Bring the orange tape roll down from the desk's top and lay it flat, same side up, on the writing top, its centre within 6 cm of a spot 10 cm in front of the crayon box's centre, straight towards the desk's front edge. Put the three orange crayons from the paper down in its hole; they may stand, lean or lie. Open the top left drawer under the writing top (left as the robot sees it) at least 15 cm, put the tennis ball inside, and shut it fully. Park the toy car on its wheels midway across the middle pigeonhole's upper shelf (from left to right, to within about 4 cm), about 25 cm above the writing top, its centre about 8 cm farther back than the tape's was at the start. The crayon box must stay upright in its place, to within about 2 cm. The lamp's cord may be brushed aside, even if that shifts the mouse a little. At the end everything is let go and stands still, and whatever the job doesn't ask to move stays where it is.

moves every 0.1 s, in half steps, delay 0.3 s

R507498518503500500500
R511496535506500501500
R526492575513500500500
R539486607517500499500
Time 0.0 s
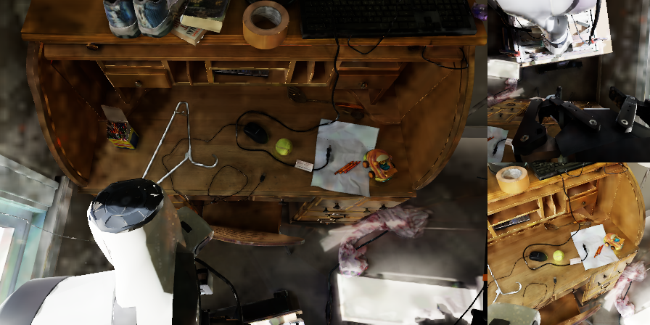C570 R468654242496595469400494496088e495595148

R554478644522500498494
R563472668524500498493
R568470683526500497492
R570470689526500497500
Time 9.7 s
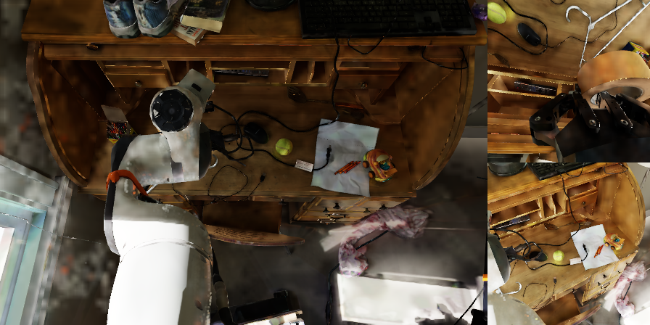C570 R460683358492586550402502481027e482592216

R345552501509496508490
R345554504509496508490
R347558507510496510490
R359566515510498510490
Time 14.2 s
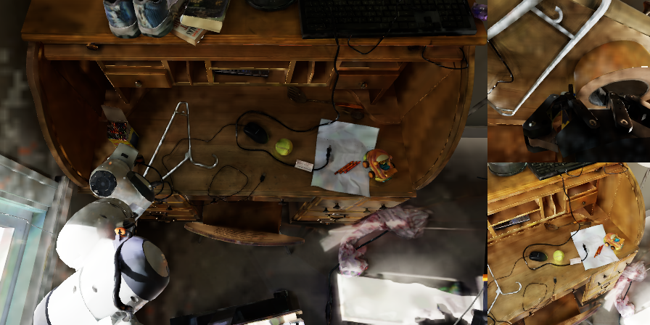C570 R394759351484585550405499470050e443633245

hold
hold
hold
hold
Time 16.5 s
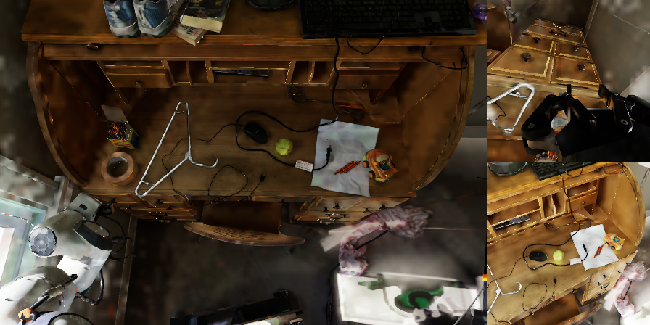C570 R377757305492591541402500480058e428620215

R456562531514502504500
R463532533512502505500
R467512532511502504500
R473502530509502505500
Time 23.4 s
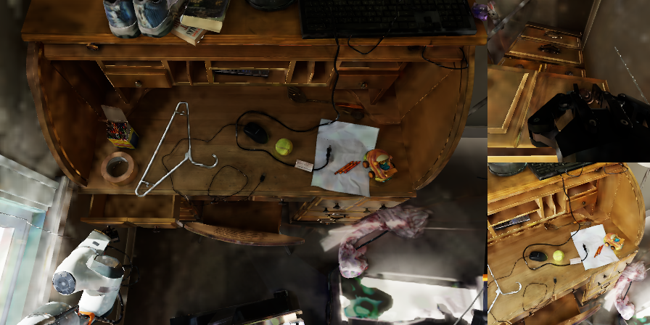C570 R369794288492586550402501482033e408655199

R502496431
R502496452
R502496465
R502496467
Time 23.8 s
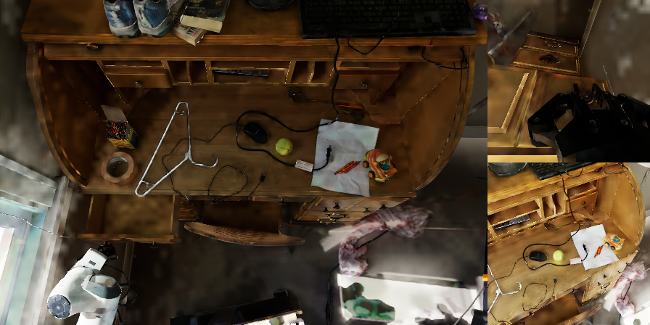C570 R369794275492586550402502482033e407653188

R502496467
R502496467
R502496467
R502496467
R502496467498502504529
R502496467498502504529
R502496467498502504529
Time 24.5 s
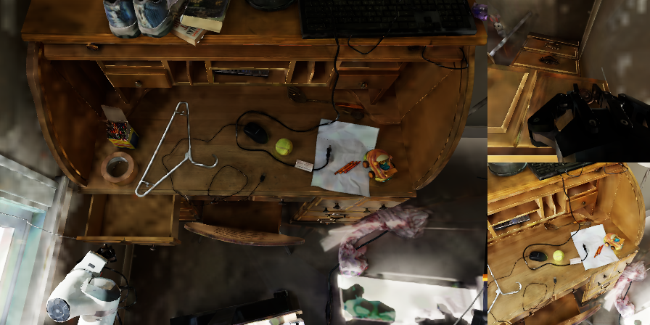C570 R369794273492586550402502482033e407653187

R504490476500502503522
R508484494501504502513
R510482502501504502505
R509482508
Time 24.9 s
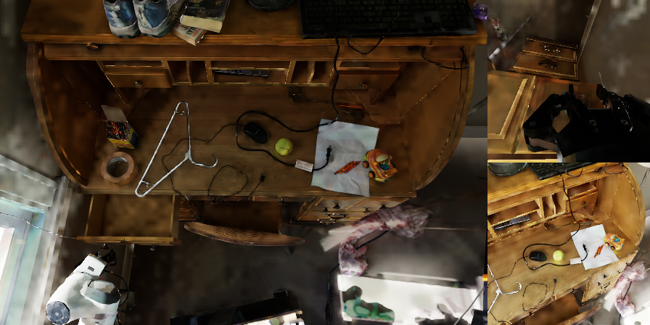C570 R369796269492587549402501481053e407653186

R506484508
R503488503
R502492499
R499498496
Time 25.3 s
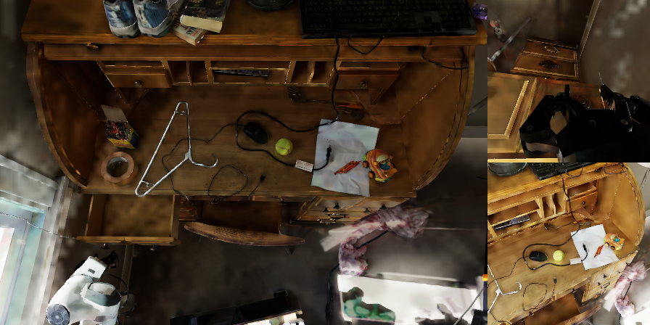C570 R369795269492587549402500483062e408652185

R500500497
hold
R500488490
R499472483
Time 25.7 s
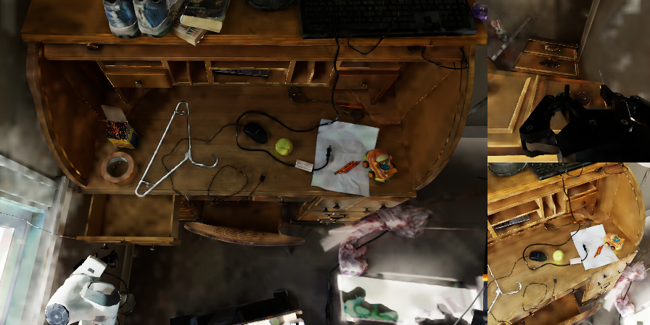C570 R370793269492587549401500483062e408651185

R501440473
R506410466497498500500
R521376485490500498500
R538350502483500496500
R552328522478500492500
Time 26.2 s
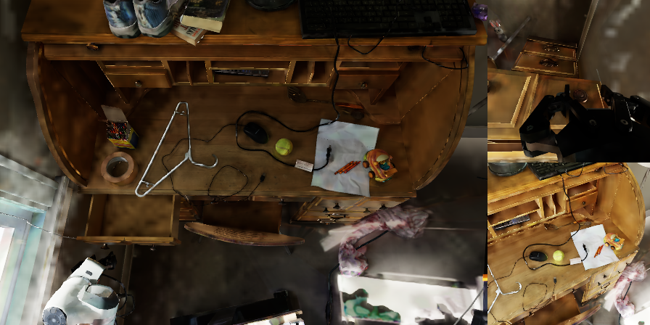C570 R369789267491586550401499483062e409647183

R555316529472498492500
R565324537471498493500
R573334544471498496500
R591364560476498496500
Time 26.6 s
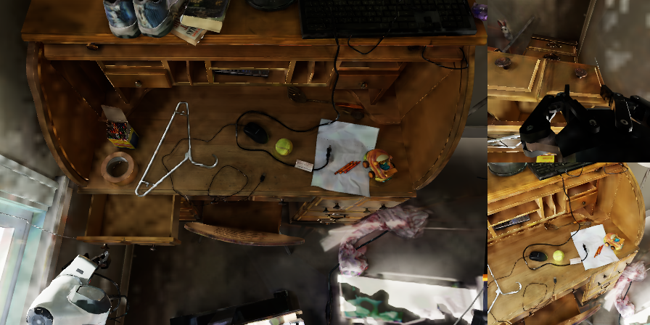C570 R372770269492588547401499484062e417629184

R606390576480498498500
R620416592485498497507
R626430606487500497507
R627434613490500498509
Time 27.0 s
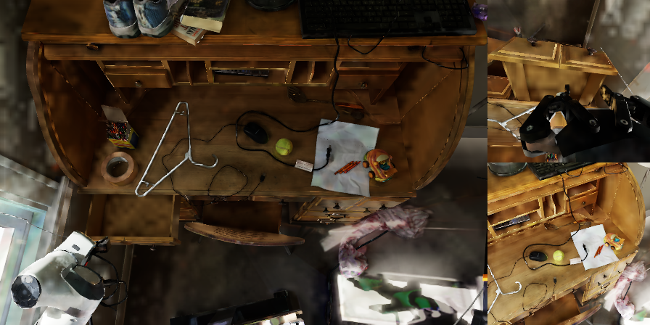C570 R383747278495593536401500486062e434607194

R622436617492500499500
R620434617492500499506
R616434619492500499500
R615432623492500499506
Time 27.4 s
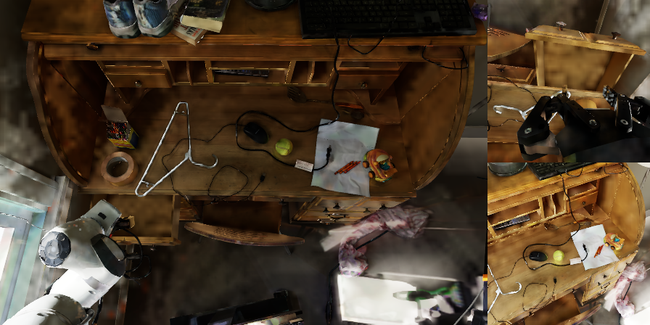C570 R403738294496595531401500488072e449598204

R613434627493502501500
R614440626493502501507
R617448623494502499500
R622458617494502499506
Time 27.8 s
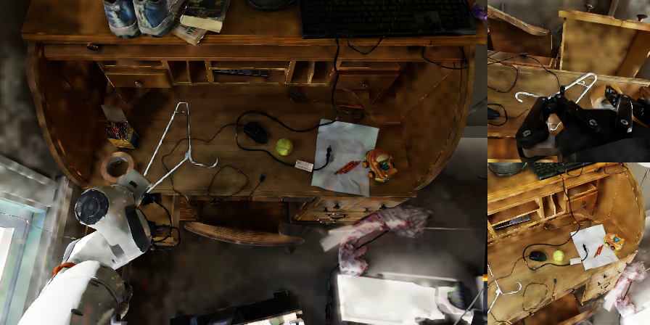C570 R423730310497596527401500490079e461595211

R627466613495502497500
R632478606
R636488605495502497500
R644504599
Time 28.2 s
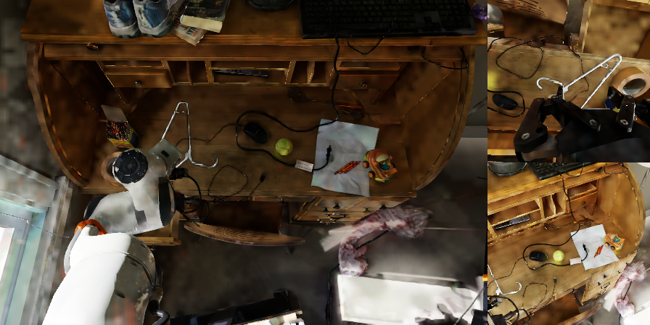C570 R443722325497597524400499492086e467595216

R650514597
R656526592
R659534586
R665542577
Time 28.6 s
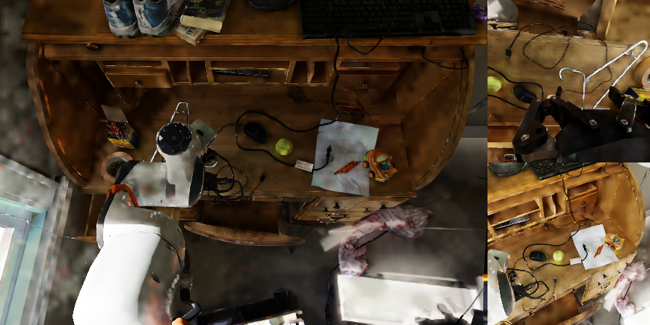C570 R464719336496597522400498493087e472596221

R668548571
R673552568
R676556565
R672556563
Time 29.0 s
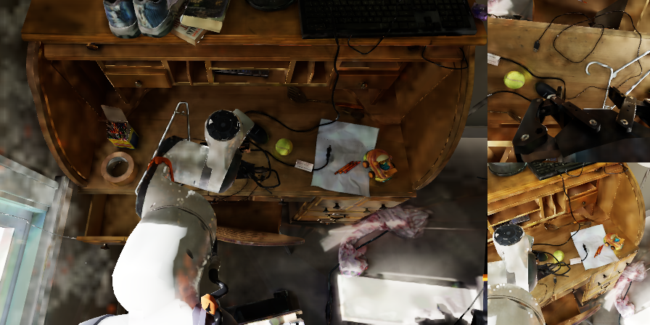C570 R489722344497598522400499494087e476600229

R666558563
R645554559
R625550557
R592542551
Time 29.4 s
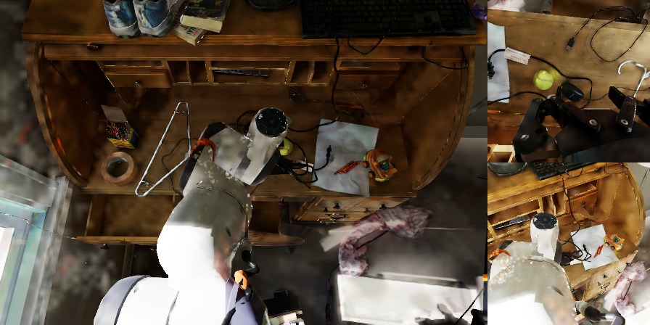C570 R514727349498598522400499494087e483605238

R568534545
R539526538
R524520532
R514518527
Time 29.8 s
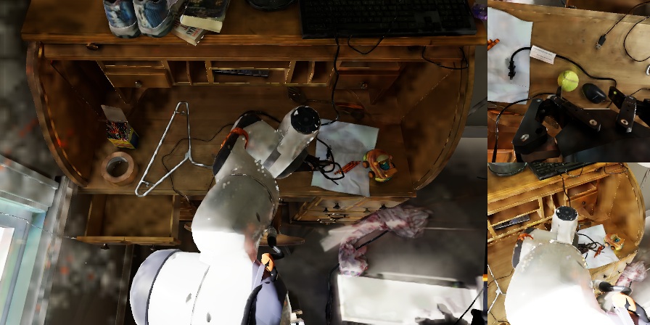C570 R532732352498598521400500494087e489611244

R512516524
R514516520
R515516519
R515516519
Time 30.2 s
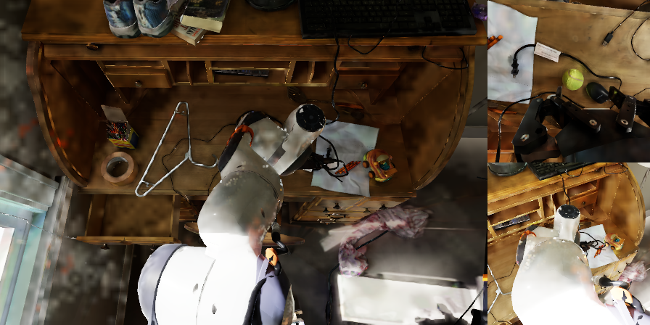C570 R534733354498598522400500493087e491613246

R511510517
R505506512
R501500507
R497496503
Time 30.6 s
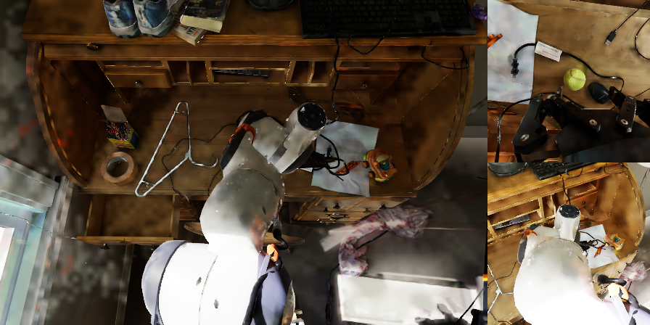C570 R536735356498598521400500493087e491615248

R499494498
R499494496
R498496494
R498496494
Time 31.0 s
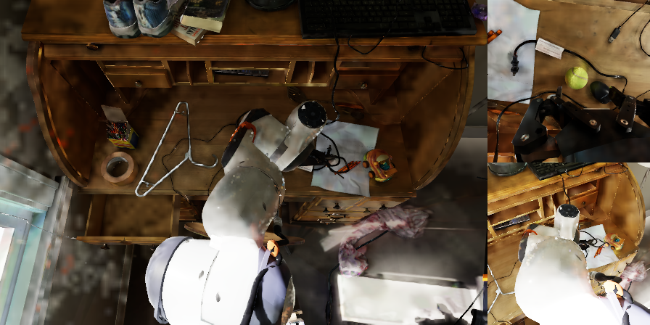C570 R536736357498598521400500493087e492617249

R498496494
R498496494
R498496494
R498496494
R498496494
R498496494
R498498494
R499498493
R501500494
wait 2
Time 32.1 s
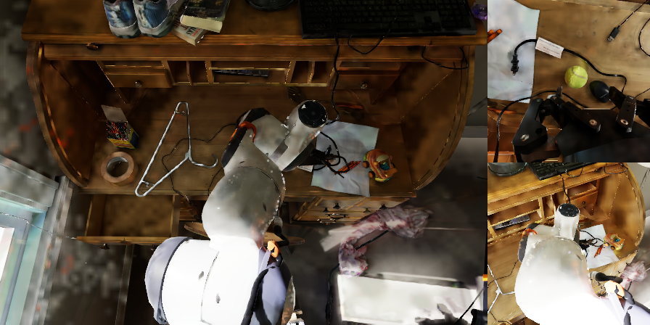C570 R536735357498598521400500493087e492617249

hold
hold
hold
R504516507500496500500
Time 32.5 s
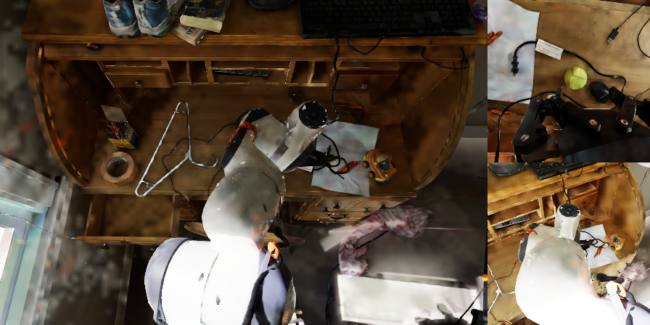C570 R536735357498598521400499493087e492616249

R506530513502492499500
R509556524504488499500
R514578533506484501500
R516586538507486499500
R520584543506488498500
R518576544506492498500
R514570545505496496500
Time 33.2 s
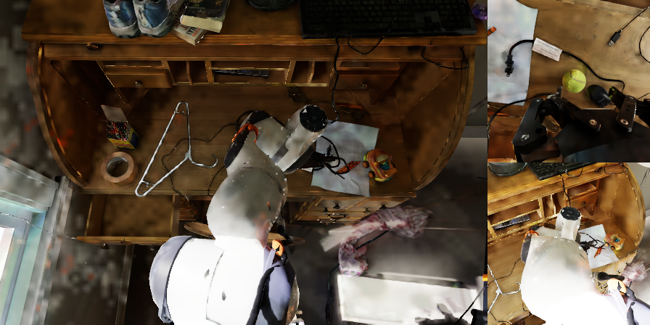C570 R535740356495598521401498487087e494618250

R513566544506498498500
R510566541506500498500
R511562538506500498500
R512558537505500496500
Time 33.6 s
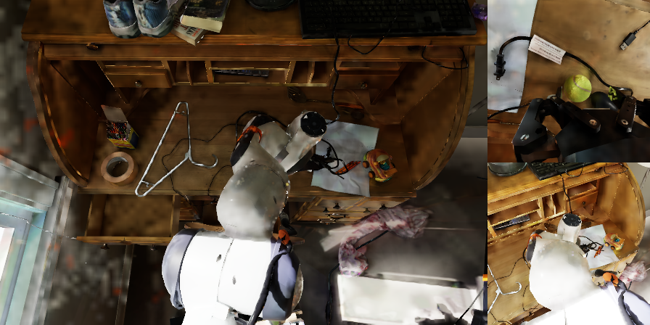C570 R536749358494598521401498483087e496624254

R512544534
R513532531
R513522528
R512516527
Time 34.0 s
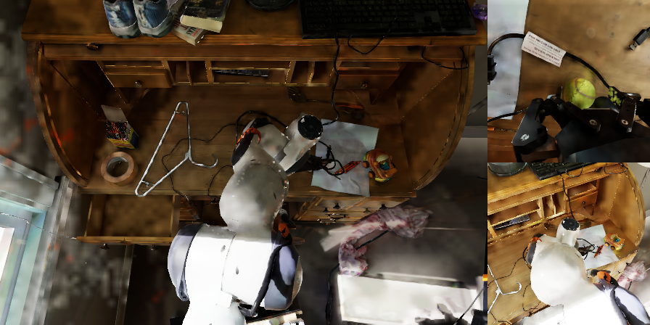C570 R536756360495598521401498483087e497628256

R510516525506500498460
R510516525504500499460
R509518521504500499460
R507516515502500499460
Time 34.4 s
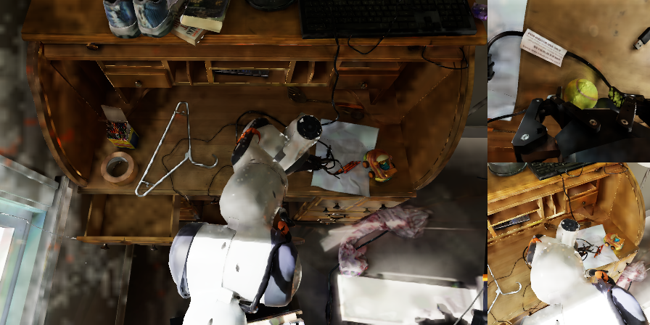C570 R536757361495597522402499483085e497630257

R505510509502500499460
R501508502500500500460
R499508496500500500460
R499508496500500500460
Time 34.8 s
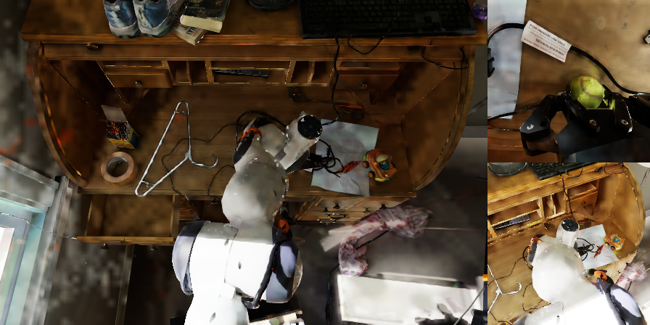C570 R538758363496597524401500483059e498632258

R498506494500500500460
R498506494
R498506494
R498506494
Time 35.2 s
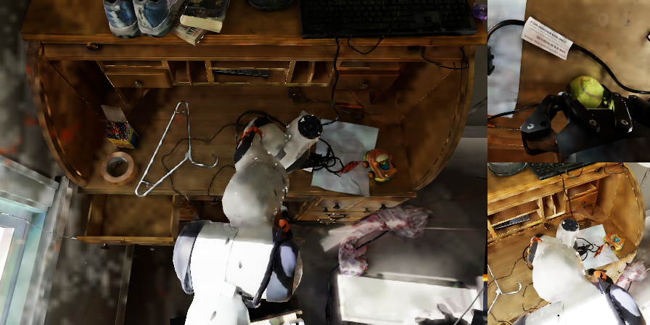C570 R538758364496597524401500483058e498633259

R498506494
R498506494
R498506494
R498506494
R498506494
R498506494
R499506493
R498506494
R498506494
R498488488
R500470484
R501438476
R502406467
R491382458
R475372445494500499490
R434378430490502500490
R398388421488506502490
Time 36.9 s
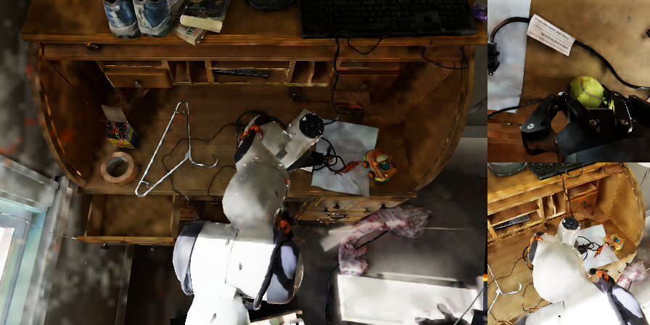C570 R539754365496596526401501483058e497631257

R356402414486510501490
R331412409483512501490
R319418406483514501490
R319418403484516500490
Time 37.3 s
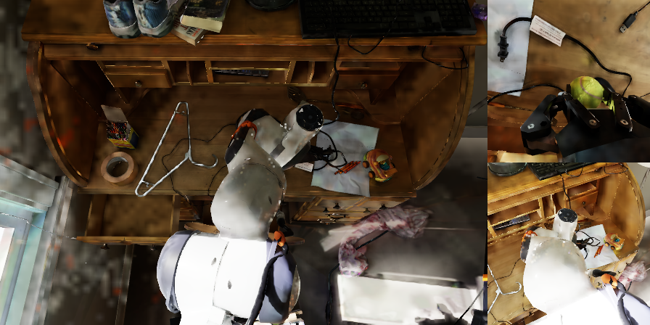C570 R532740364497596527401501484058e493621252

R325422398486516501490
R333426394486516501490
R339436389486516501490
R343444388484514500490
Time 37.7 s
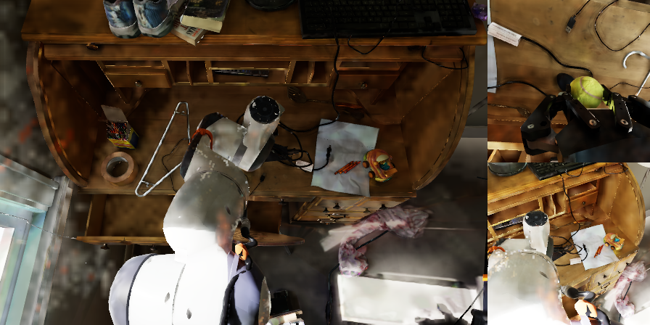C570 R505731359498597522401501488058e481611244

R348456385484514500490
R351466382484512500490
R354478379484512500490
R360486377486510499490
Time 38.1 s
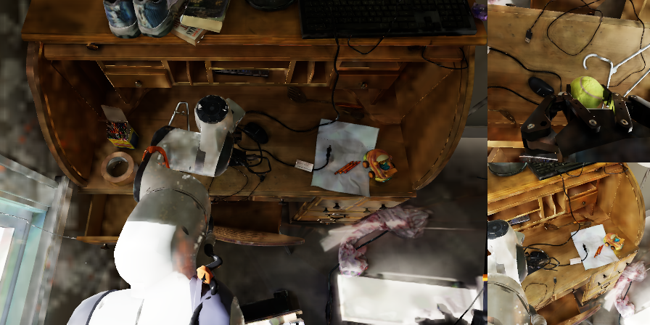C570 R477724350499598518400500494058e473604234

R362496373486508499490
R362504370485508497490
R364512366483506498490
R366518366485506497490
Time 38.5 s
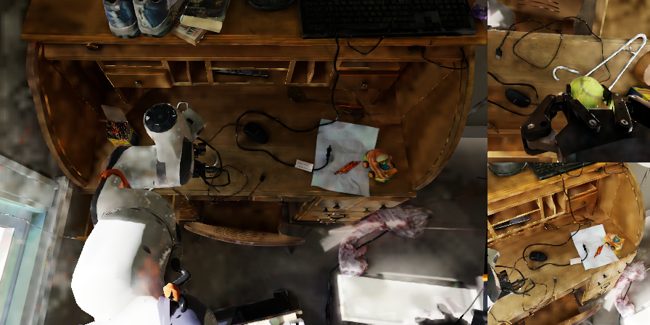C570 R452723339499599514400499497058e468601228

R371522368485506497490
R372524370486504496490
R378534378486504496490
R383546387488504495490
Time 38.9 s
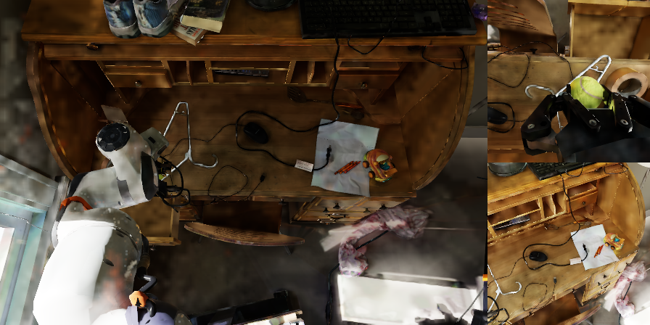C570 R427727325498600508400498498058e462600224

R404572406489504493490
R419596427492506494490
R440604456496506495490
R456604474497506497490
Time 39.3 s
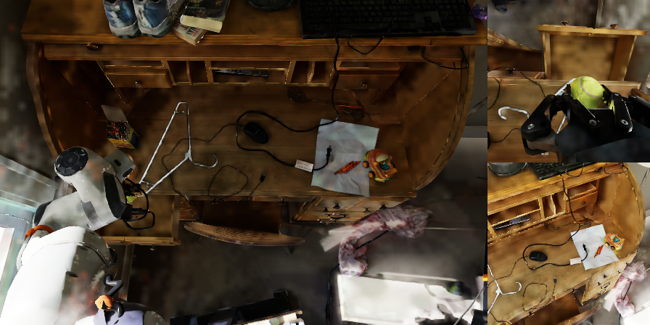C570 R405734308498600502400498498058e455602221

R471580487499506496490
R481556492500506497490
R488522495
R495500494
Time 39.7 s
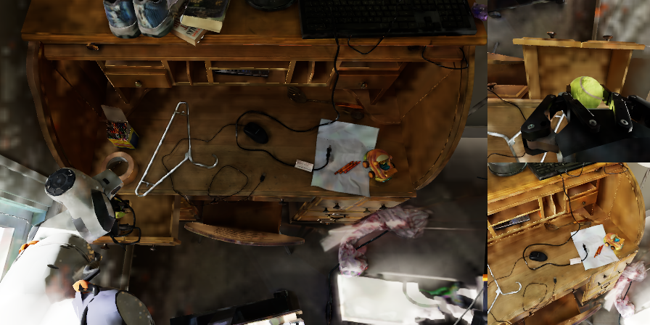C570 R395750301499600500400499498058e447609225

R499486493
R501482492
R502482490
R505484488
